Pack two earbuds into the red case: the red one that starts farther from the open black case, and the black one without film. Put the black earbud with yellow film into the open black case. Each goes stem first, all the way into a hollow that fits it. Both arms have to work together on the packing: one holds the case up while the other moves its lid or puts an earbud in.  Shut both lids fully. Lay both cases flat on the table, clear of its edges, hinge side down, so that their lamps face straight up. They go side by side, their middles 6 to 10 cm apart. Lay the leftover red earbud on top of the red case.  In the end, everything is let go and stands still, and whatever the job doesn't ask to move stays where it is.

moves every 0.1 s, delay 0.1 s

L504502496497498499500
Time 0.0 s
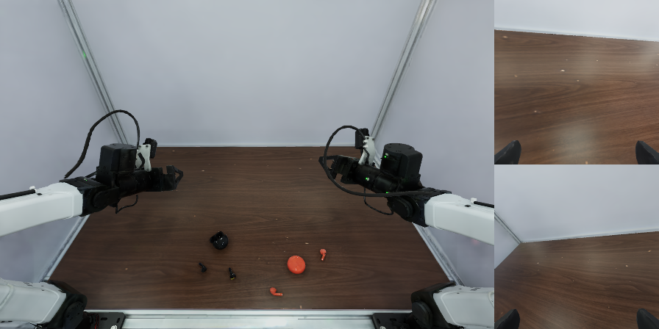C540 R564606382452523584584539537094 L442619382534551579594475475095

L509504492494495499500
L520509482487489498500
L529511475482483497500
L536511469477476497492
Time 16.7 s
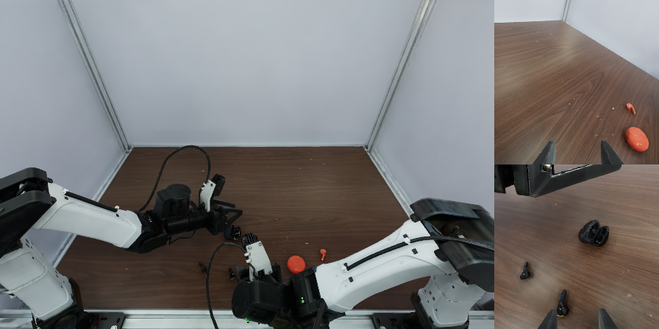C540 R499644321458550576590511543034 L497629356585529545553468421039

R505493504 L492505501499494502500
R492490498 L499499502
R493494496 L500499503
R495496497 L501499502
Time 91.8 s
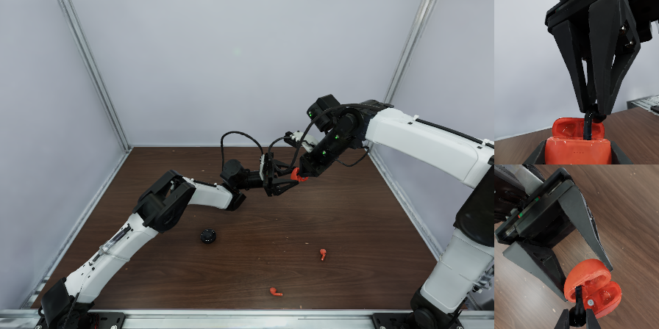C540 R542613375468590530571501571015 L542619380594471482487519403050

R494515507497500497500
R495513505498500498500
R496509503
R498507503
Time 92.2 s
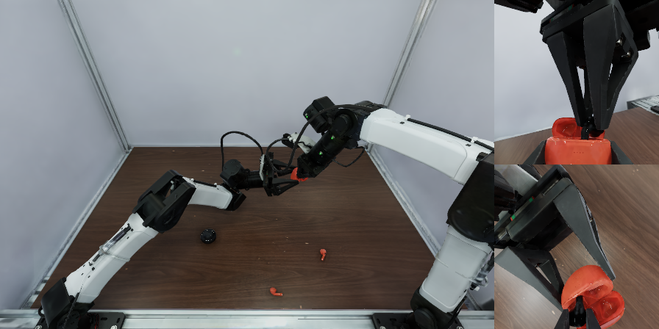C540 R541615376470591529571502571015 L541619380594471482487519403050

R498507503
R498507503
R498506503
R498506503
R498506503
R499504502
R500502501
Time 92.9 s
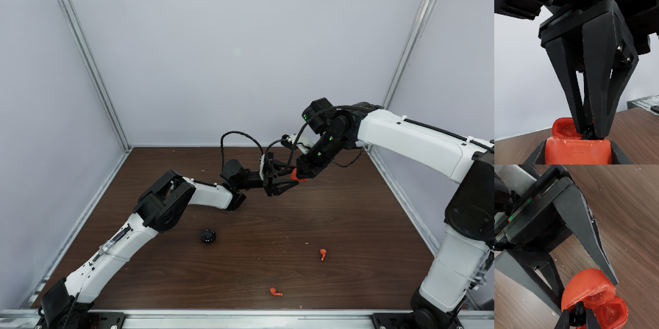C540 R541617376469591528571502571014 L542619380594471482487519403050

hold
hold
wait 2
R500500500500500499514
hold
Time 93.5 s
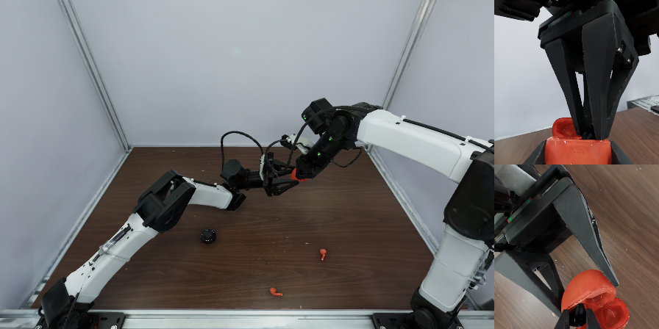C540 R541617376469591528571502571015 L542619380594471482487519403050

hold
R502501501500501499492
R503499500500501499492
R504497499500501500494
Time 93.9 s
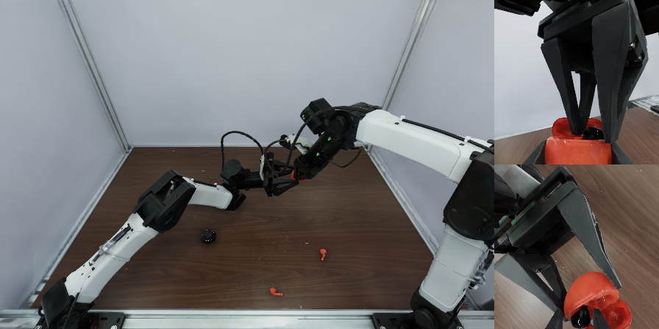C540 R540617376470591528570501571023 L542620380594472482487518403050

R506489496501501502500
R509483493503501503500
R514478482504506505500
R520474471505512506500
R524486455503522508505 L500498505499499501490
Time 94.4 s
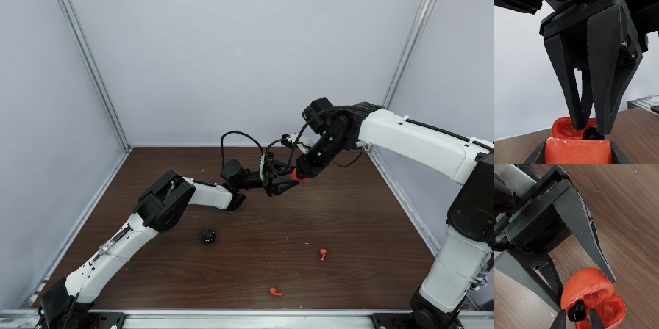C540 R542615375470590531572500569020 L542619380594471482487519403050

R525500447501531509505 L501496509
R519523443499538510510 L500489516499498501490
R517536448499543512506 L498482522499497501490
R517549455498547512507 L496479516499497502490
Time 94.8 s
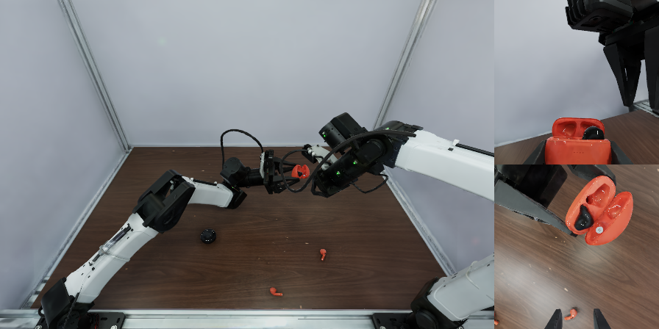C540 R550617357476590538587503548028 L542615380593469481487521403050

R518555461498550512500 L493479510498497503490
R517556467498549511500 L494479498497499504490
R516557470497546510500 L496482488496501504490
R513551480498538509500 L499495490495502505490
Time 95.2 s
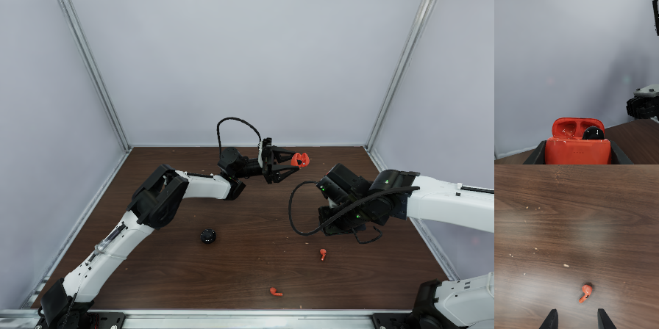C540 R556636342489591540599507509033 L540605381593468482489524403050

R510546487499531508500 L502508493494502506490
R504533497501521507500 L504520499493501506490
R500526501502513505500 L505525500493501507490
R498515502502507504500 L505523500493501507490
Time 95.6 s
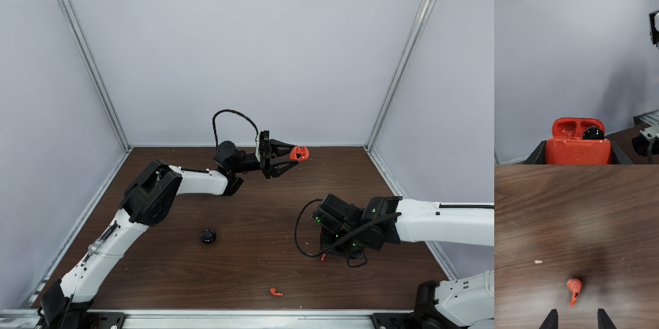C540 R560650337497592539598511481033 L538599380593467481489525404050

R498508501502503503500 L505522500494501506490
R499505499 L505522500494501506490
R501505498 L505522500494501506490
R503505497 L504520500494501506490
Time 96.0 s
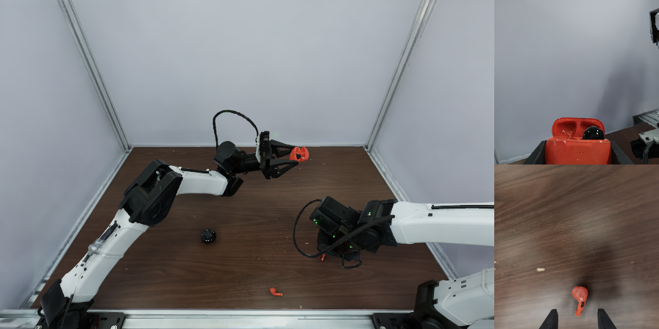C540 R558651339496591541596515477033 L539601380593468482489524403050

R504505496 L503516500496501505490
R504505496 L502510501497501503490
R502502498 L501504500
hold
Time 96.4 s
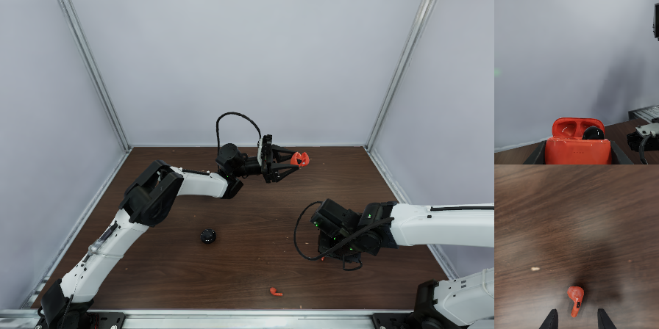C540 R559653338496591541596514477033 L540605380594472483488518402050

hold
hold
hold
hold
